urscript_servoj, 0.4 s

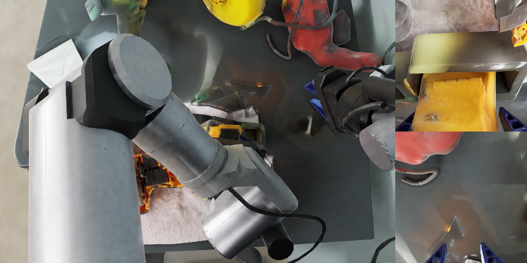R joints -10 -23 20 -127 -11 93 2, 351 -176 118, 45 -1 -89, -78 -48 -39, 31. L joints -82 22 -110 -120 25 83 141, 273 7 82, 47 -7 -88, 14 99 -1, 72. Camera 146 203 874, 17 -19 -97, -4 -98 18
servoj([-0.1741, -0.3980, 0.3436, -2.2182, -0.1962, 1.6256, 0.0411]) # right
rq_move(178) # right
servoj([-1.4228, 0.3835, -1.9268, -2.0861, 0.4422, 1.4531, 2.4525]) # left
rq_move(79) # left

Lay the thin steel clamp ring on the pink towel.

rq_move(177) # right
servoj([-1.4186, 0.3787, -1.9253, -2.0796, 0.4435, 1.4567, 2.4485]) # left
rq_move(13) # left
